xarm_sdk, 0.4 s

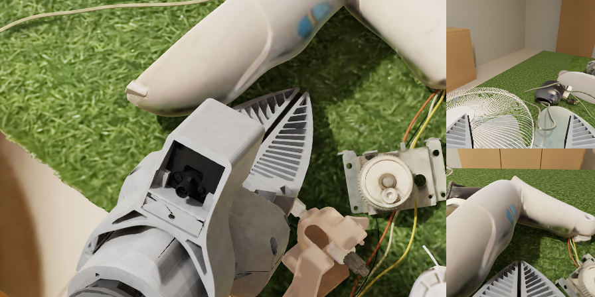R 706 -67 16, 42 73 -54, 87 -50 1, 0. L 345 259 194, 94 0 -34, 1 -100 1, 119. Camera 666 -386 796, -1 35 -94, 100 0 -1
right.set_servo_cartesian([706.2, -66.7, 15.9, 179.4, -57.0, 60.6])
right.set_gripper_position(0)
left.set_servo_cartesian([345.1, 258.7, 194.2, 178.8, -70.2, 1.5])
left.set_gripper_position(840)

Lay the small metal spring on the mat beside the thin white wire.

right.set_servo_cartesian([703.8, -70.1, 23.3, 179.5, -57.1, 60.5])
